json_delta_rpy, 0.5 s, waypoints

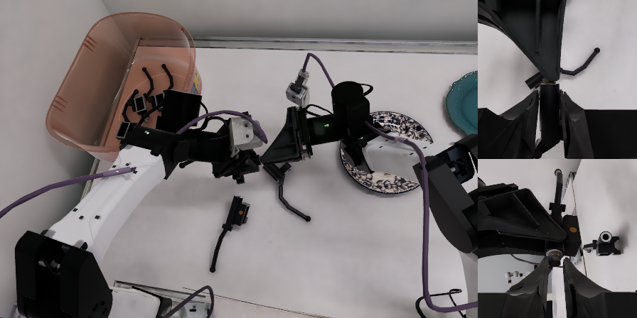R 329 83 167, -13 99 -9, 21 -6 -98, 14. L 317 115 173, 17 -79 -59, -98 -17 -4, 22. Camera 2 3 876, 40 18 -90, 7 -98 -16

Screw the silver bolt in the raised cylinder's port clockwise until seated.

{"right": {"position": {"x": 0.1, "y": -0.3, "z": -1.6}, "rotation": {"roll": -3.5, "pitch": 21.4, "yaw": -2.3}, "grip": 0.00}, "left": {"position": {"x": 2.2, "y": -0.6, "z": 0.3}, "rotation": {"roll": -0.1, "pitch": -1.3, "yaw": -0.6}, "grip": 0.00}}
